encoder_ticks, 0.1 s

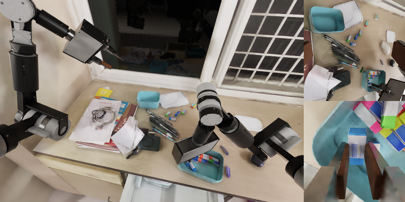R joints 156 -92 -137 -102 63 133 60, 390 -141 57, 7 2 -100, 37 -93 0, 14. L joints -150 -99 109 -99 -48 112 -52, 667 151 340, 26 -66 -70, -22 -75 63, 74. Torso joints 474. Base. Camera 134 2 629, 72 0 -69, 0 -100 0
3825,1004,487,883,2769,3560,2733,14,337,918,3293,925,1500,3317,1456,74,474,0,0,2048

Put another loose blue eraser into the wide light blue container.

3799,1005,490,884,2737,3555,2709,0,337,918,3293,925,1500,3317,1456,74,474,0,0,2048
